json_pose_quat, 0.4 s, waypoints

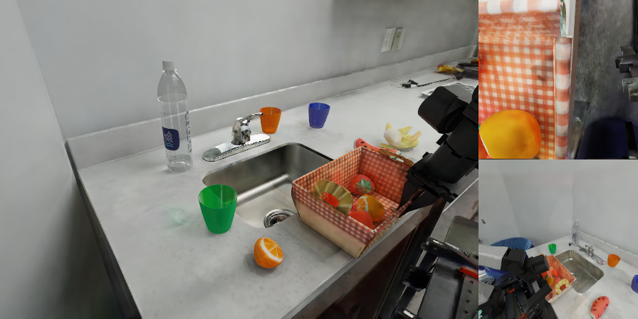R 231 -20 68, 28 3 -96, -96 -3 -28, 3. Camera 87 469 418, 69 -51 -50, -59 -81 1
{"arm": {"position": [0.231, -0.020, 0.068], "rotation": [0.107, -0.712, 0.687, -0.092], "gripper": 0.003}}

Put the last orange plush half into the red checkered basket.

{"arm": {"position": [0.256, -0.026, 0.072], "rotation": [0.109, -0.709, 0.689, -0.105], "gripper": 0.000}}
